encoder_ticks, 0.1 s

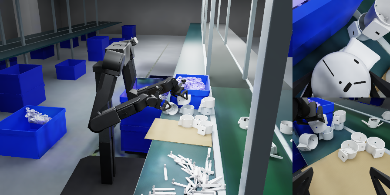R joints 14 18 11 -128 -22 21 45, 412 -85 186, 68 61 -40, 67 -74 1, 100. L joints 11 4 -10 103 -16 50 -81, 541 216 125, 53 26 -81, 64 -74 19, 83. Torso joints 72. Base. Camera 441 -1710 825, -8 94 -34, 100 9 0
2209,2248,2168,592,1795,2286,2557,100,2175,2096,1939,3224,1870,2613,1124,83,72,0,0,2048

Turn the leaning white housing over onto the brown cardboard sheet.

2209,2248,2168,592,1795,2286,2557,96,2196,2091,1934,3263,1883,2604,1069,42,72,0,0,2048
